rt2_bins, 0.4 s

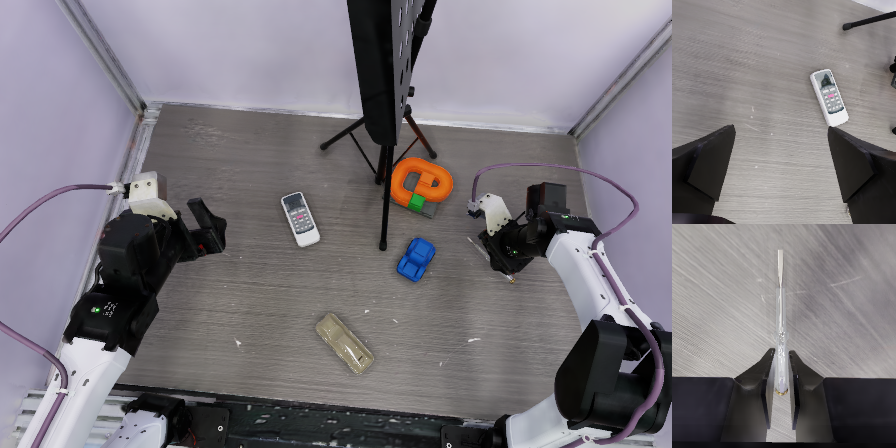R 359 -322 55, 23 22 -95, 69 -72 0, 13. L 335 270 217, 88 -3 -48, 11 -96 26, 87. Camera 61 6 892, 40 2 -92, 7 -100 1

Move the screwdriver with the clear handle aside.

0 155 116 112 128 128 128 255 128 128 128 128 128 128 0
